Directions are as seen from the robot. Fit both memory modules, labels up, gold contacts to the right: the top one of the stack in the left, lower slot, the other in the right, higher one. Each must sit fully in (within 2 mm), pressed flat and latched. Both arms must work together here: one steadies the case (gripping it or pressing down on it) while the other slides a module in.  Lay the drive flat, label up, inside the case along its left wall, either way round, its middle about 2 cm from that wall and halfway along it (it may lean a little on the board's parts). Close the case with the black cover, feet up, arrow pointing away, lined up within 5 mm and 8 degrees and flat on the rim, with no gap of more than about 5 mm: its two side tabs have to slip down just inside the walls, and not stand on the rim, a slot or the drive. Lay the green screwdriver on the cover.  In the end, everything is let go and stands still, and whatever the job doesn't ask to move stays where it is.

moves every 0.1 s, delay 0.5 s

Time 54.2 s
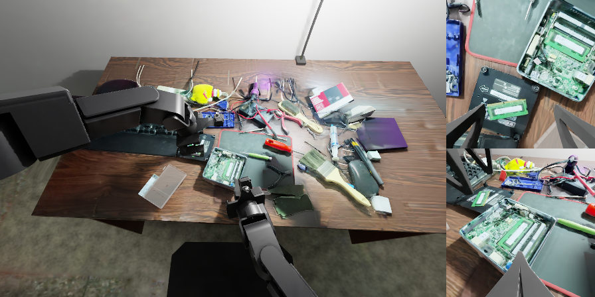C560 R507641304475538589596501527000e566607203 L479634331528596504511501401080e407553293

R505526487493500497500 L495504503
R504526487493499497500 L497506502
R504526487493499497500 L499504502
R505526487493499496500 L500505502
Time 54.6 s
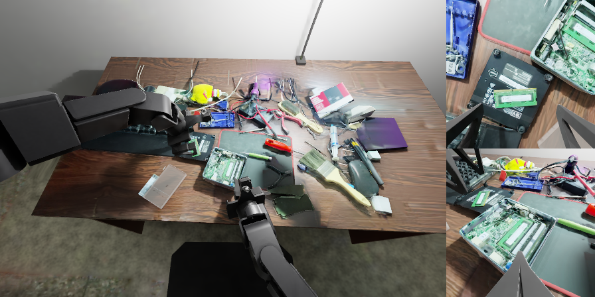C560 R507641304475538589596501527000e566607203 L473637335532594507521500402085e404554291

R505526487493500497500 L501505502
R505526487493500497500 L502505501
R504526487493499497500 L504502501
R504526487493499497500 L506500500
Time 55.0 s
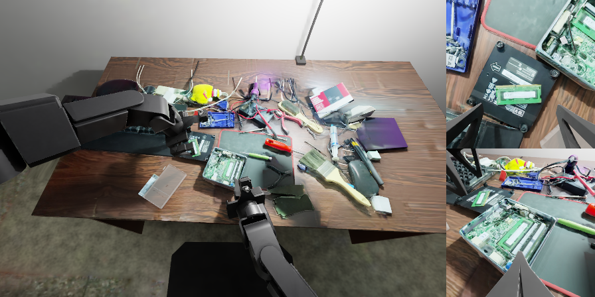C560 R507641304475538589596501527000e566607203 L471639335532595507523499403085e404554290

R505526487493499497500 L507500501
R505526487493499497500 L507499500
R505526487493499496500 L506499500
R505526487493500496500 L506499500
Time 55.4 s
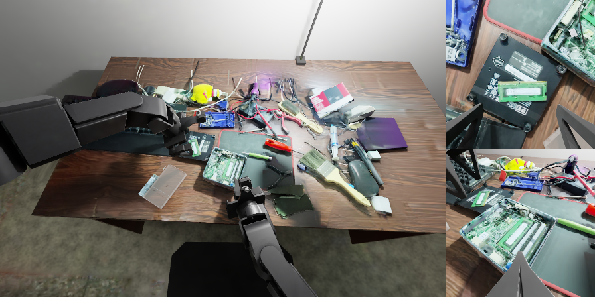C560 R507641304475538589596501527000e566607203 L469641335531595508524500403085e404555290

R505526487493499496500 L506499500
R504526487493499497500 L504499500
R505526487493500497500
R505526487493499497500
R504526487493499497500
R505526487493500497500 L500505500
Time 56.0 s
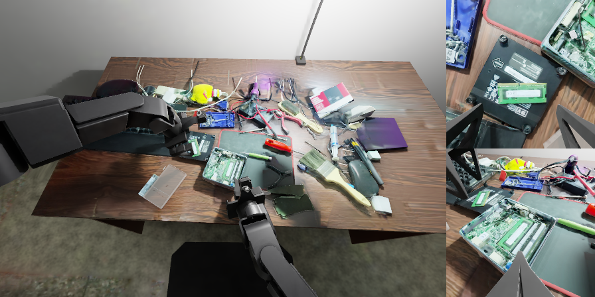C560 R507641304475538589596501527000e566607203 L470641336532595508524500403085e404555290

R505526487493499496500 L501509499500499500500
R504526487493499496500 L501509499
R504526487493499497500 L501509499500499500500
R505526487493500497500 L500508501
R505526487493500496500 L499508499500498500500
R504526487493499496500 L499508499
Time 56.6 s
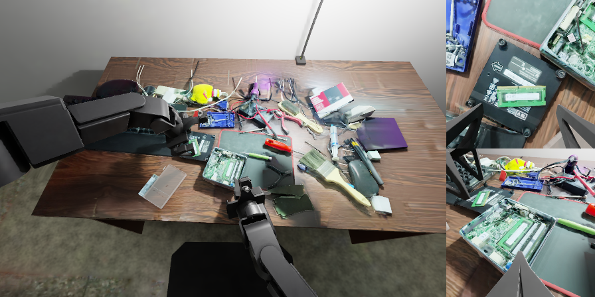C560 R507641304475538589596501527000e566607203 L471641336532594508523500403085e405555290

R504526486493499497500 L499508499
R505526487493500497500 L499508501
R505526487493500497500 L500508500
R505526487493499497500 L499506499
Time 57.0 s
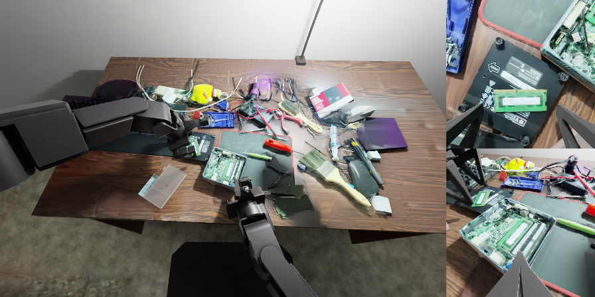C560 R507641304475538589596501527000e566607203 L472644335533594508525500403085e406557290

R504526487493499497500 L499504499
R505526487493500497500 L499502500
R505526487493499497500 L499502500
R504526487493499497500
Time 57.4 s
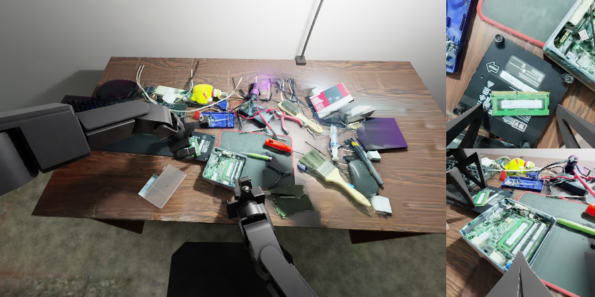C560 R507641304475538589596501527000e566607203 L472647335533594509526500403085e406558290

R505526487493500497500
R505526487493500496500
R504526487493499497500
R504526487493499497500 L500501500500500501473
R505526487493500496500 L500501500500500501473
R505526487493499497500 L499501500500500500484
R504526487493499497500 L498501500500500500491
R505526487493500497500 L497501500500500501491
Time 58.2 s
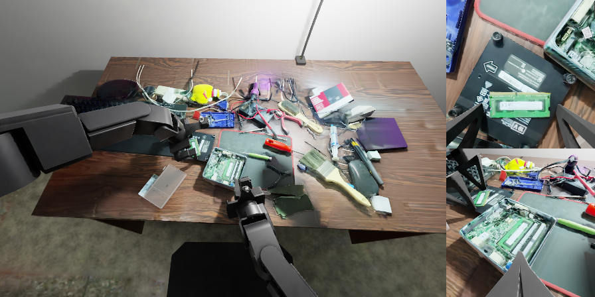C560 R507641304475538589596501527000e566607203 L472647335533594509526500403086e407559290

R505526487493499497500 L497501500500500501491
R504526487493499497500 L497500500
R505526487493500496500 L498498500
R505526487493499496500 L498478500
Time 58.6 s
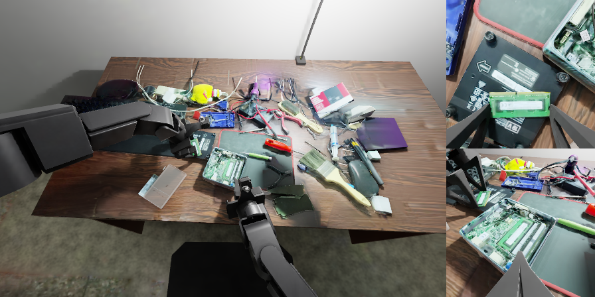C560 R507641304475538589596501527000e566607203 L472647335533594509526500403068e407559290

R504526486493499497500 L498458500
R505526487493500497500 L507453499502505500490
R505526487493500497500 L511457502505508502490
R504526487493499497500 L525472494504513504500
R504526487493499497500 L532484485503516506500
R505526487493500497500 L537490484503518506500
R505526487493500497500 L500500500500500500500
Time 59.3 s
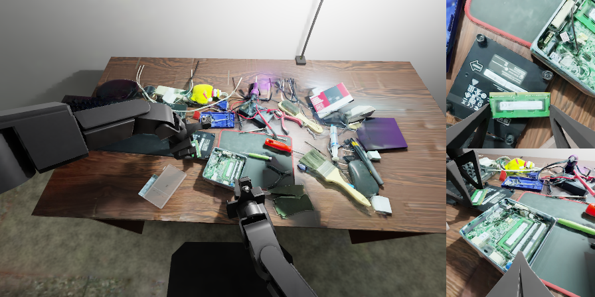C560 R507641304475538589596501527000e566607203 L472640332529596506523499403060e406556291

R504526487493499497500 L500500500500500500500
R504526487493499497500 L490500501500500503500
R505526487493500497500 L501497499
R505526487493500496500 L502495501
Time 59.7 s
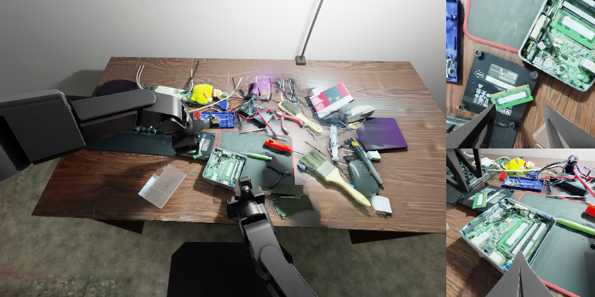C560 R507641304475538589596501527000e566607203 L478635329520598505509503400056e406553293

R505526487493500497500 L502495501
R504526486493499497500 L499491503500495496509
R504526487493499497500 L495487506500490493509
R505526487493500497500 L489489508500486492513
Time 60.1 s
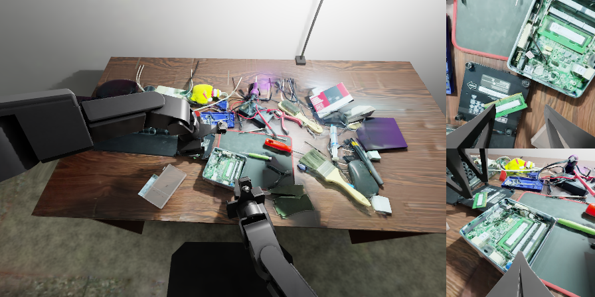C560 R506641304475538589596501527000e566607203 L480636328519598504505503400056e409554294

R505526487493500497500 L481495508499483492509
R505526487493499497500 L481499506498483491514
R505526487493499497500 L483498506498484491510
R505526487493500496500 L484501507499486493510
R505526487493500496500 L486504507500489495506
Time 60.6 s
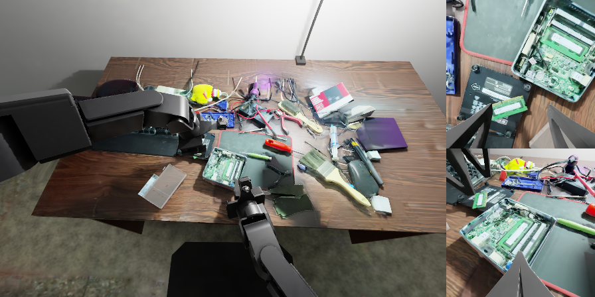C560 R506641304475538589596501527000e566607203 L480634329524597506513503401066e407554293

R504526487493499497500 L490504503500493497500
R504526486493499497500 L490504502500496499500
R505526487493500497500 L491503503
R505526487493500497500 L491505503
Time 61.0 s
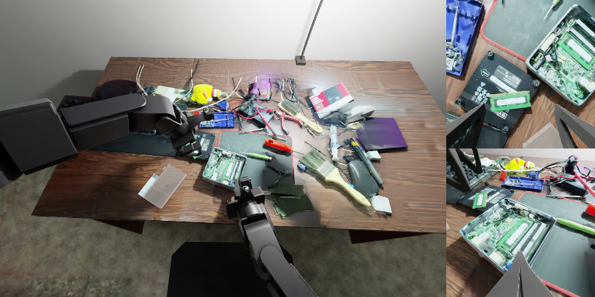C560 R506641304475538589596501527000e566607203 L476634332534594509534497406082e402556288

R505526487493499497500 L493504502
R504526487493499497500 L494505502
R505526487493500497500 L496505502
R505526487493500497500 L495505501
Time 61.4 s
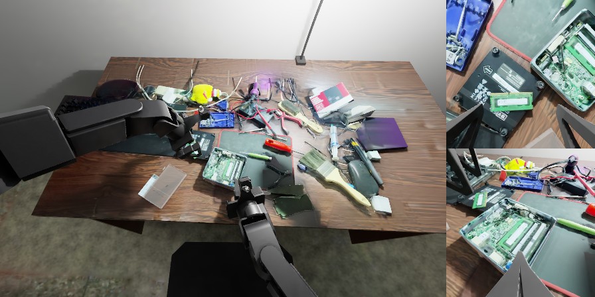C560 R506641304475538589596501527000e566607203 L475636332537592512540496408085e401557286

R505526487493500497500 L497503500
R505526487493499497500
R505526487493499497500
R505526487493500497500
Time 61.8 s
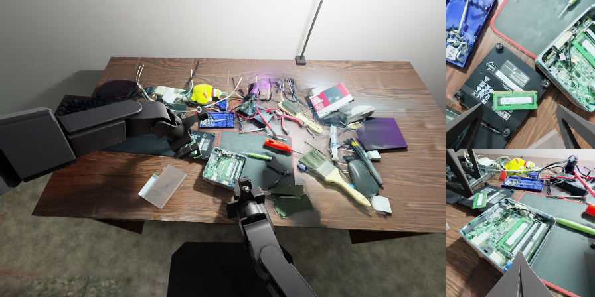C560 R506641304475538589596501527000e566607203 L474638333536592512541496409085e401558286

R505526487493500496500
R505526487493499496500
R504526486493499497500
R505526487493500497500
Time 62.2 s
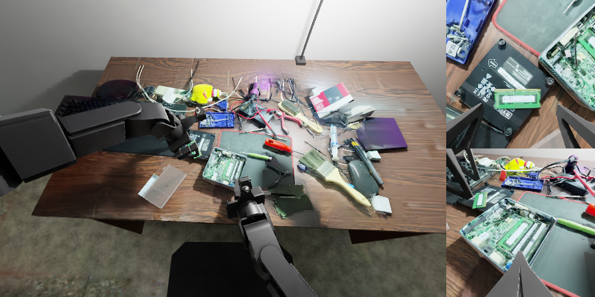C560 R506641304475538589596501527000e566607203 L473639333536592512542496409085e401558286

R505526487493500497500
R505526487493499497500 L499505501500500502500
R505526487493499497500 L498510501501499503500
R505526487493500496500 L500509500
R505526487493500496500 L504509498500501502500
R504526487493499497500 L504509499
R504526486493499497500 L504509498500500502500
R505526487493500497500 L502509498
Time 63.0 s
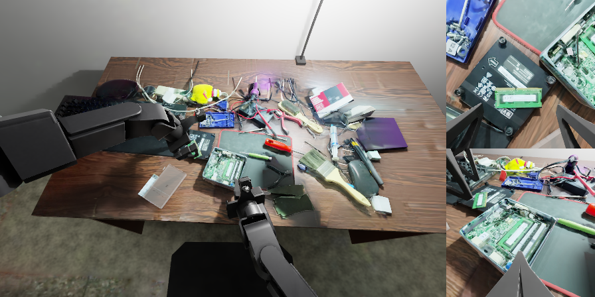C560 R506641304475538589596501527000e566607203 L472640334534593513542497409085e401558285

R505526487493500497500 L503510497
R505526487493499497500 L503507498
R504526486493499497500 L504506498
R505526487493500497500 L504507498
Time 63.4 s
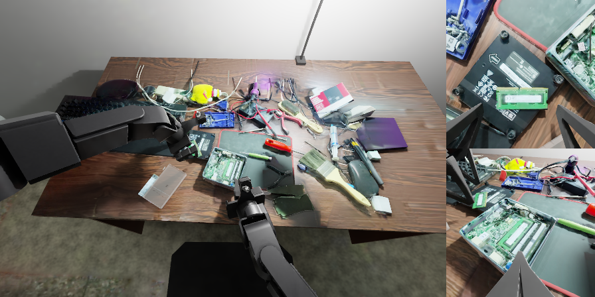C560 R506641304475538589596501527000e566607203 L471643334532594515542500409085e402560286

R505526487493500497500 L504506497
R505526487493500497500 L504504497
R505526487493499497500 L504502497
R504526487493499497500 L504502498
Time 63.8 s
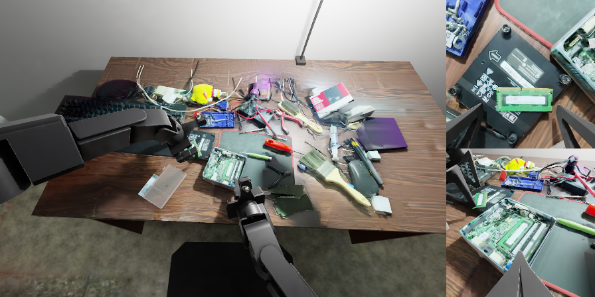C560 R506641304475538589596501527000e566607203 L471645334531594515543500410085e403560286

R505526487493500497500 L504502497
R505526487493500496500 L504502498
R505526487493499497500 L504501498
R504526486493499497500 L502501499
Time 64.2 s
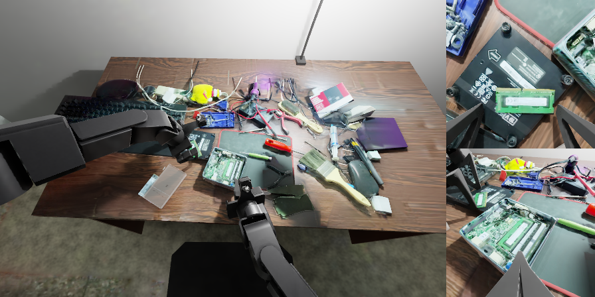C560 R506641304475538589596501527000e566607203 L471646334531594515544500410085e403561286

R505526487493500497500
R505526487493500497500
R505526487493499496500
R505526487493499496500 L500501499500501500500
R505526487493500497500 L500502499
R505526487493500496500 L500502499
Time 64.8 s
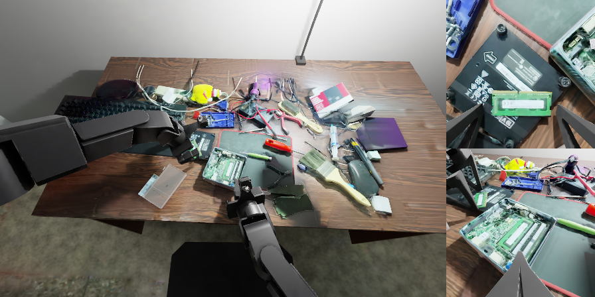C560 R506641304475538589596501527000e566607203 L471647334531594515543500410085e404561286

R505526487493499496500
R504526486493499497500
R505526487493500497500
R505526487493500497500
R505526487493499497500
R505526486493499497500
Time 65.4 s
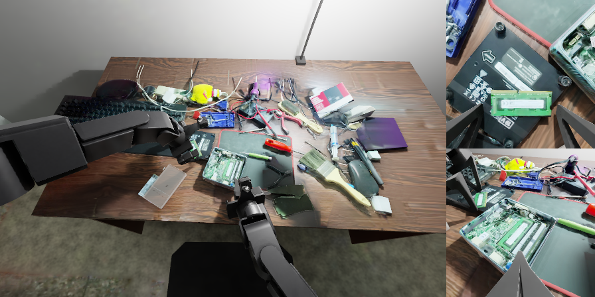C560 R506641304475538589596501527000e566607203 L471647334531594515542500409085e404561286

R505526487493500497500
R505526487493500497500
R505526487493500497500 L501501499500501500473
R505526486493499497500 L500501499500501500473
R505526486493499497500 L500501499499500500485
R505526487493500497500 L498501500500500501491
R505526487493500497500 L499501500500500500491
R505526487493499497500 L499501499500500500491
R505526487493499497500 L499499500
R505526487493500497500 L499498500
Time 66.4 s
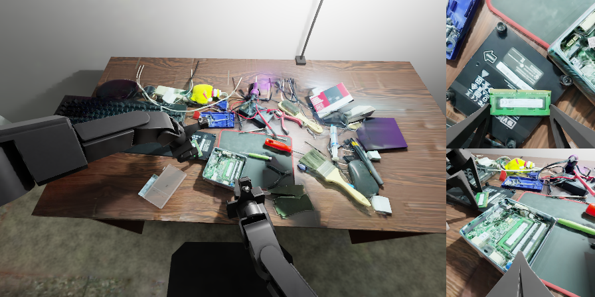C560 R506641304475538589596501527000e566607203 L472647333531594515541500409068e404561286

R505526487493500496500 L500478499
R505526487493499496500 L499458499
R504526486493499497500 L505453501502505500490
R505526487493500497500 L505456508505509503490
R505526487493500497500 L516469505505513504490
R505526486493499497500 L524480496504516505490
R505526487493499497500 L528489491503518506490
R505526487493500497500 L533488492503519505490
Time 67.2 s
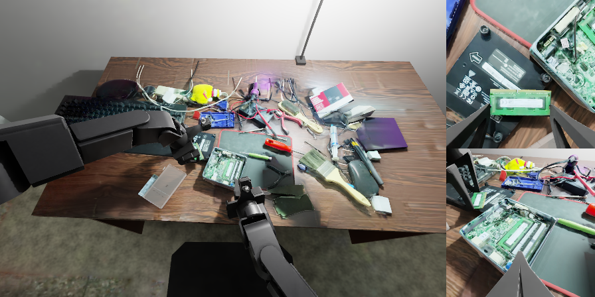C560 R506641304475538589596501527000e566607203 L473643329529595510539497408068e403560286

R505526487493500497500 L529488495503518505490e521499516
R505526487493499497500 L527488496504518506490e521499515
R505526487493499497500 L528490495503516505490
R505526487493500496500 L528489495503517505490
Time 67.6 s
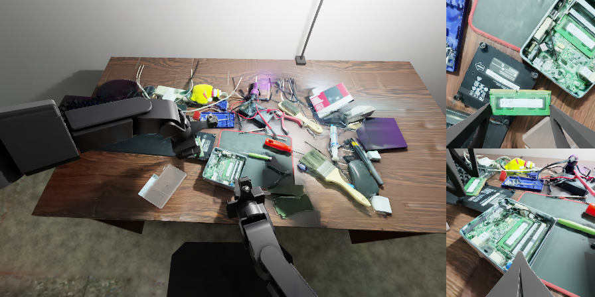C560 R506641304475538589596501527000e566607203 L477636327522597508523503403068e404556290

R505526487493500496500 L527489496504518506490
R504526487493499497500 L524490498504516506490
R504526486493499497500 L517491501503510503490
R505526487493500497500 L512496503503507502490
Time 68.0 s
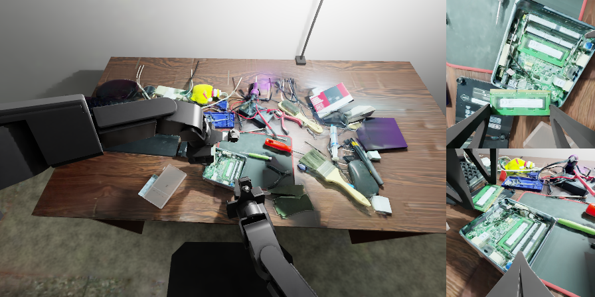C560 R506641304475538589596501527000e566607203 L487635321514599504496504400068e413557295

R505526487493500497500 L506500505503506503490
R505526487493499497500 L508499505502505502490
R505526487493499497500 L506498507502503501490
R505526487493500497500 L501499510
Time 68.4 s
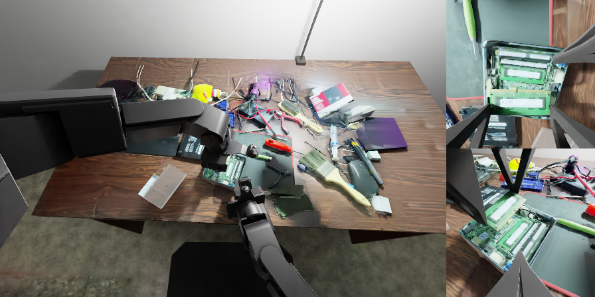C560 R506641304475538589596501527000e566607203 L497634316506600503473505404068e424557301

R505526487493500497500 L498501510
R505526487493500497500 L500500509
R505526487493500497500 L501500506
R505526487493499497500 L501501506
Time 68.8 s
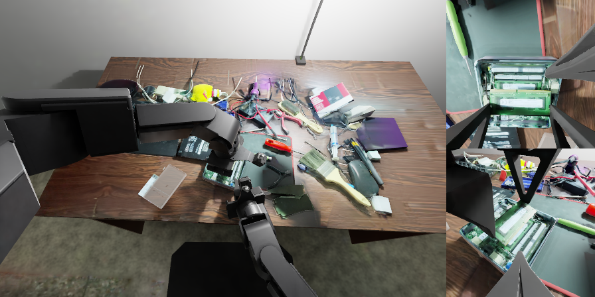C560 R506641304475538589596501527000e566607203 L501637314503600503465504407068e429557303

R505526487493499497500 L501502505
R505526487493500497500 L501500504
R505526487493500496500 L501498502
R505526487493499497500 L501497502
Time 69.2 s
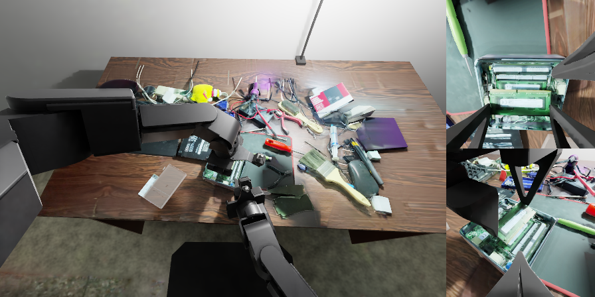C560 R506641304475538589596501527000e566607203 L500638316502600504464505407068e430557303

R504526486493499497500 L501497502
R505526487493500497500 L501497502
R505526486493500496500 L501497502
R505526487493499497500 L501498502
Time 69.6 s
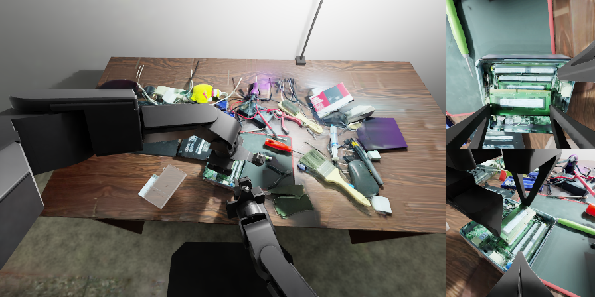C560 R506641304475538589596501527000e566607203 L500640317502600505464505407068e430558303

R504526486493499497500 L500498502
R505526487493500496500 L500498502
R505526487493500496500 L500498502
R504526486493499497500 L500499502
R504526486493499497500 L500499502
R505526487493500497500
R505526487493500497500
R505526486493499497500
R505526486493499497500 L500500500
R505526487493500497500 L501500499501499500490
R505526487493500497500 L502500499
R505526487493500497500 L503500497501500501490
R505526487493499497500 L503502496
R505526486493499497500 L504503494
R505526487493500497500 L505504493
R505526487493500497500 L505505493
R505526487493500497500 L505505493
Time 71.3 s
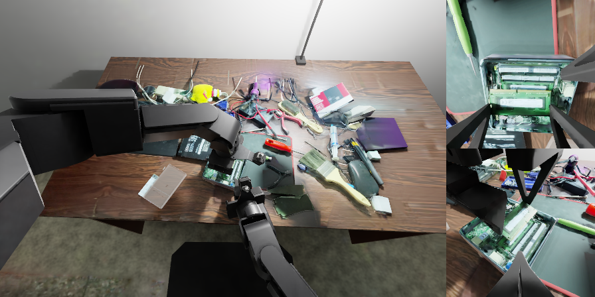C560 R506641304475538589596501527000e566607203 L500639318502600506465507406068e430558303

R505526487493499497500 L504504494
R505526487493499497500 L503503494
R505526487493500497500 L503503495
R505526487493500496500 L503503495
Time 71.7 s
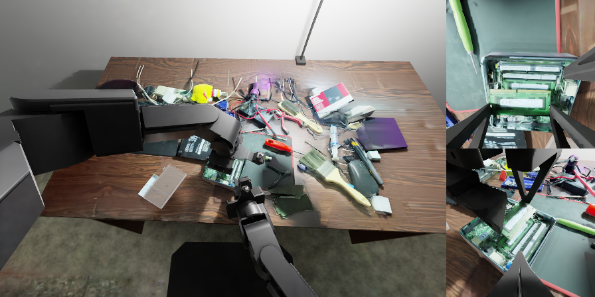C560 R506641304475538589596501527000e566607203 L500639318501600507466507406068e430558303

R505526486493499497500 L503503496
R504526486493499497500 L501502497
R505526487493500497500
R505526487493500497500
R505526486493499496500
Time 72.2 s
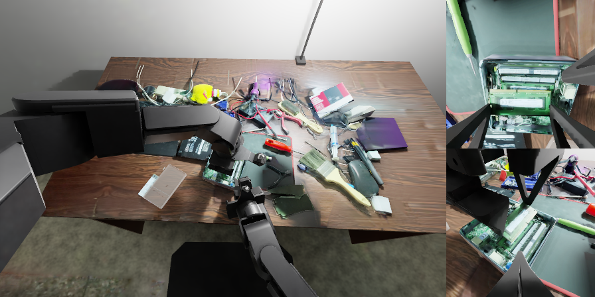C560 R506641304475538589596501527000e566607203 L501640317502600507465507407068e431558303

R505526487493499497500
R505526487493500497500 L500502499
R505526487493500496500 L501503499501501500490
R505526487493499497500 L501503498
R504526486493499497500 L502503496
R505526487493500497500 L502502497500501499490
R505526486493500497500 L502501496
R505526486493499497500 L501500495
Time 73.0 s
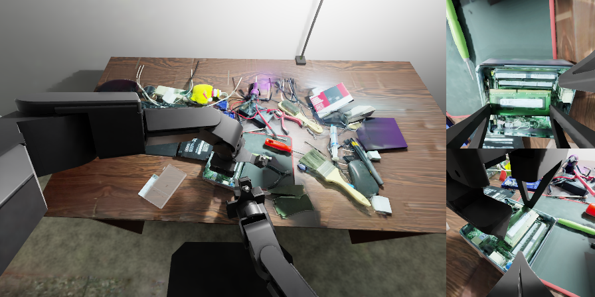C560 R506641304475538589596501527000e566607203 L501641316502600507464507407068e431559303

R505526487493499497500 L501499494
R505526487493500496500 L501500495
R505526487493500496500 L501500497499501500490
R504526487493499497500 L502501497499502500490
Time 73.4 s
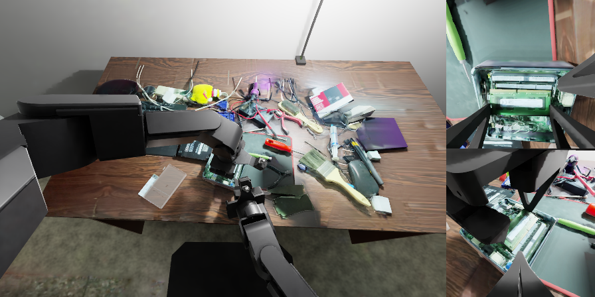C560 R506641304475538589596501527000e566607203 L501642316502600508464508407068e432560302

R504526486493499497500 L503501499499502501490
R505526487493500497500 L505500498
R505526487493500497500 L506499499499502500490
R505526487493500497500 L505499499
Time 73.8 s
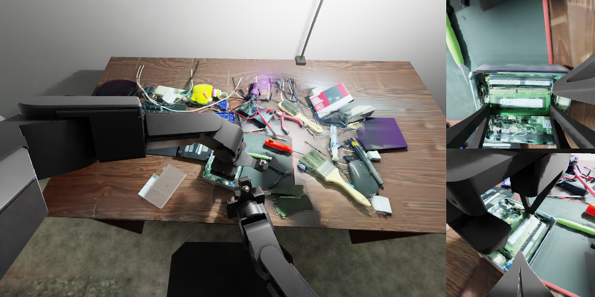C560 R506641304475538589596501527000e566607203 L502642314503600508464508407068e432560302

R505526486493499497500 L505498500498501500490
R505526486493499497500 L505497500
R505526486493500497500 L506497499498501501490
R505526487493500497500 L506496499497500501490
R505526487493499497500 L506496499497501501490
